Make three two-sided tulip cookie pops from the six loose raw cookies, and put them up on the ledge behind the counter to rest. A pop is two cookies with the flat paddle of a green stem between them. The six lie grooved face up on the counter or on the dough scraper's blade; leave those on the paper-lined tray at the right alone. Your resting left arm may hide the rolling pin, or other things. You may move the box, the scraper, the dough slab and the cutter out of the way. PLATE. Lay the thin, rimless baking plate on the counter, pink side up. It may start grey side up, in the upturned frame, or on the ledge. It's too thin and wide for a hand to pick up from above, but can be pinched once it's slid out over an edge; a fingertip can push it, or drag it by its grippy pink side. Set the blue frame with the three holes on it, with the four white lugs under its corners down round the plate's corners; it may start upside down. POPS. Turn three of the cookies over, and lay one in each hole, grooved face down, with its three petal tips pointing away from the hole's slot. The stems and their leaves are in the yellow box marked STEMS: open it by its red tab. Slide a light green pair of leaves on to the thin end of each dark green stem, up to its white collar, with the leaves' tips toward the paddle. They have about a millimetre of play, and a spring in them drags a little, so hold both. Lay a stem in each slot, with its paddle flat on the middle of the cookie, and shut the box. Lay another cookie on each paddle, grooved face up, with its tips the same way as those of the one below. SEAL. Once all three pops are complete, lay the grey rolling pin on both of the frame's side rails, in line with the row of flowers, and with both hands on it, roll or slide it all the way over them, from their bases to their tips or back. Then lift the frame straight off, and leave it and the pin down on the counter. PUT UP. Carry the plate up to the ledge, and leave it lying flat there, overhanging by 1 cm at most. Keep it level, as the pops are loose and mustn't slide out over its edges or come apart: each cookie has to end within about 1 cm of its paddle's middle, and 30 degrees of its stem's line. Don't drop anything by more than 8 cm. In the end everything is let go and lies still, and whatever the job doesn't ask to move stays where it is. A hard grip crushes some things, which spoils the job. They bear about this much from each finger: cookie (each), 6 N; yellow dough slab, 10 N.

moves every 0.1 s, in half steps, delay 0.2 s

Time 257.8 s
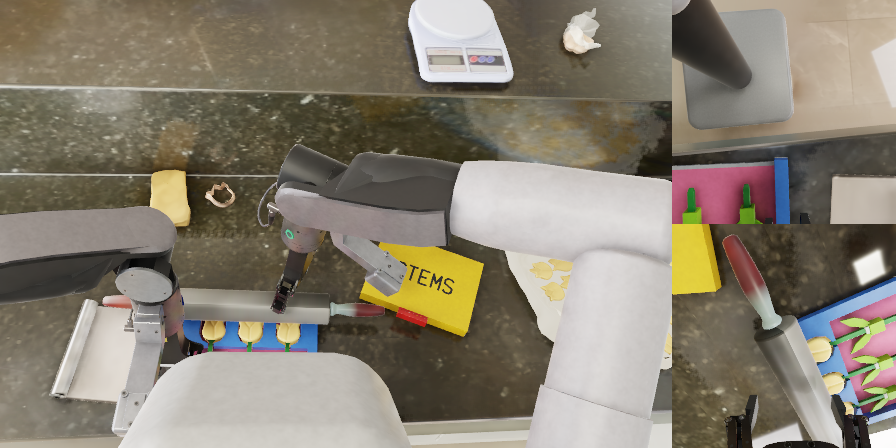C555 R502688349489599500461496408070e575596318 L463700318499599486400499500026e402596293

R459502492502470504500e464478496
R466502494504476504500e459462488
R488498503506488499500
R492498503504490498500
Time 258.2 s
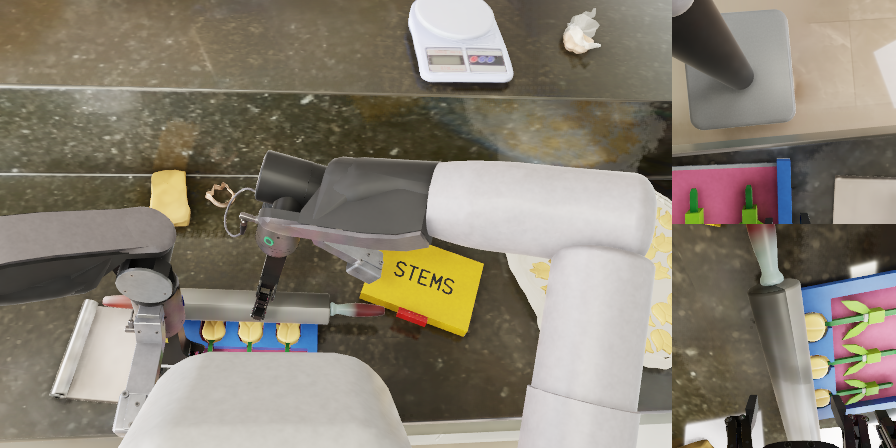C555 R492688348484599499483496401070e570596319 L463700318500599486400500500026e401597293

R488498499502488500500
R486500500502488502500e473474487
R486500500502490502500e473472487
R491498505504490498500
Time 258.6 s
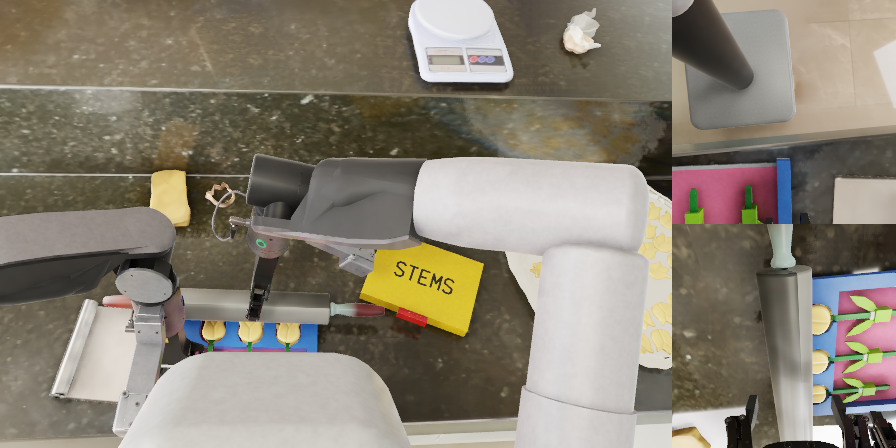C555 R489688347483599499492498400070e566592318 L463700318500599486400500500026e401597293

R488498503504490500500
R490498501502492500500 Le494510499
R496498500 Le494508499
hold
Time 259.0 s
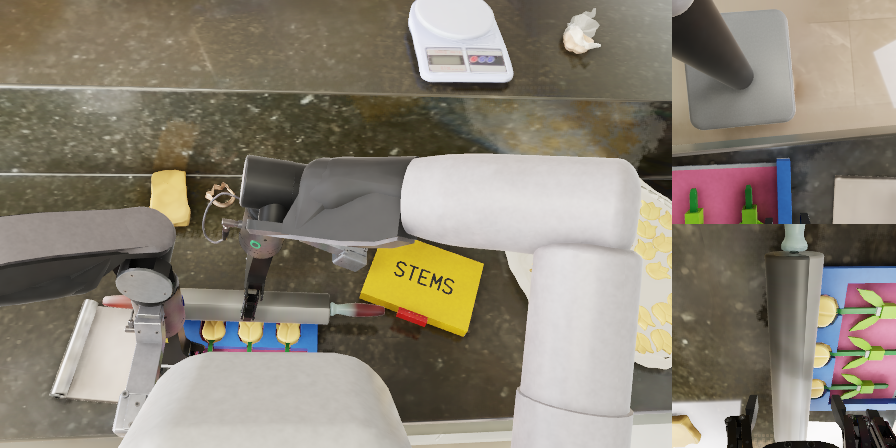C555 R487688347482598499499499400070e562589317 L463700318500599486400500500026e401598293

hold
hold
hold
hold
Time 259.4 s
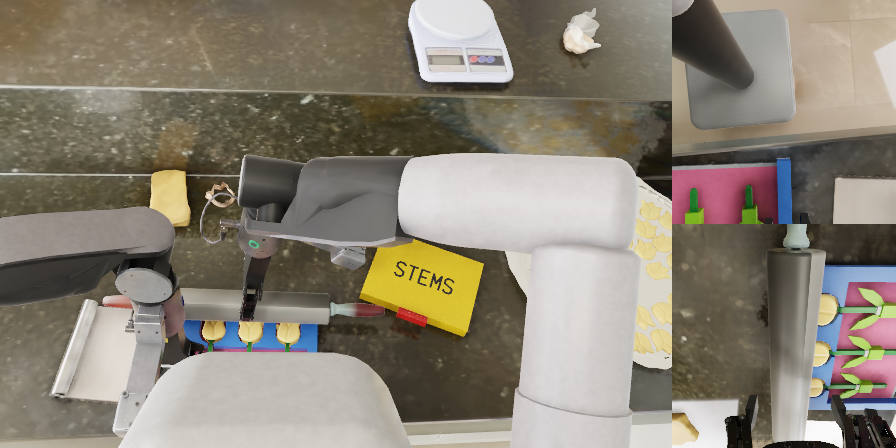C555 R486688348483598499500499400070e562589317 L463700318500599486400500500026e400598293

R502528502
R504558502
R506572497
R503568492
R501540492498502500460
R501516494498502500460
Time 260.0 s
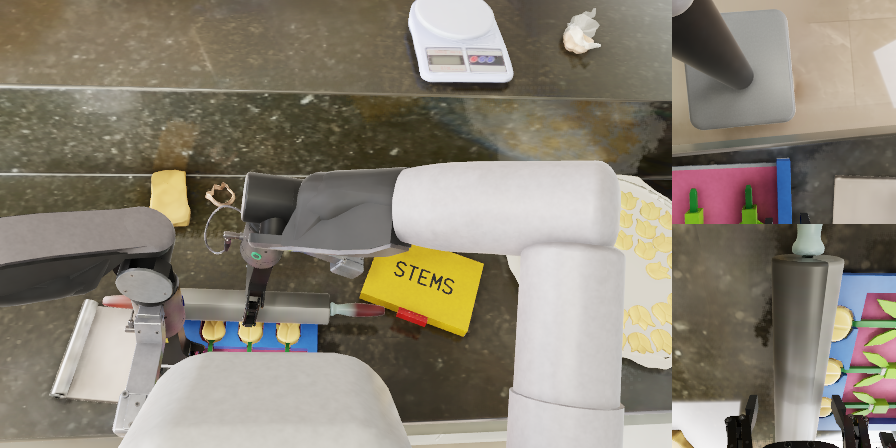C555 R487697349483598501500501400070e561593319 L463700318500599486400500500026e400598293

R500502496500500500460
R500502498500500500460
R500502498500500500460
R500500498500500500460
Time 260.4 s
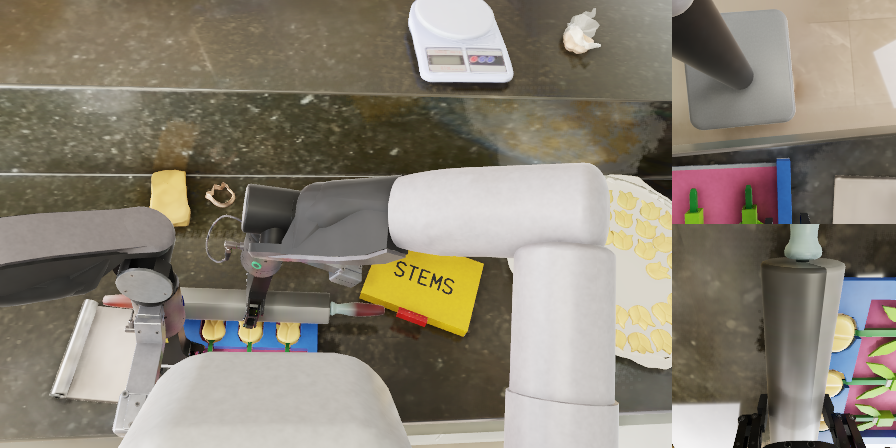C555 R487701348483598500499500400050e561596320 L463700318500599486400500500026e400598293

R500480498
R502458498
R510450517
R520454534506500503490
